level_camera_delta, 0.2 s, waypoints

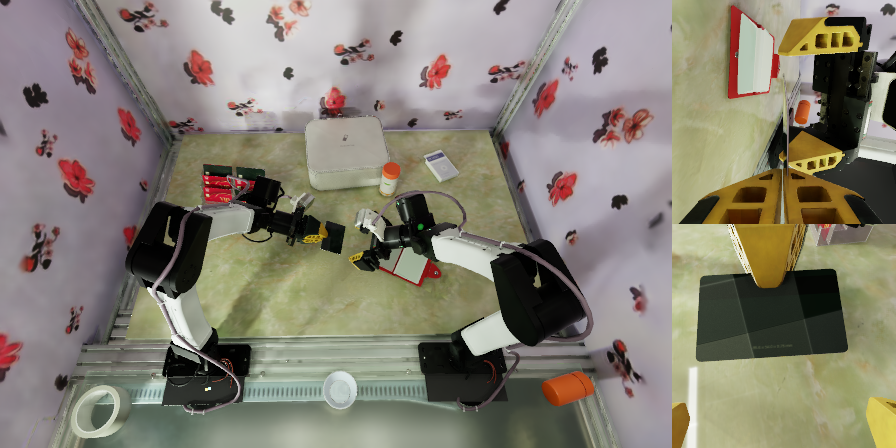R 54 758 386, -82 55 16, 21 3 98, 92. L -33 742 399, 95 26 -17, 26 -96 -1, 1. Camera 851, 0 86 50, 100 0 0

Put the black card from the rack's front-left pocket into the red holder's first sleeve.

R493497499502496502501 L500500500501499500499
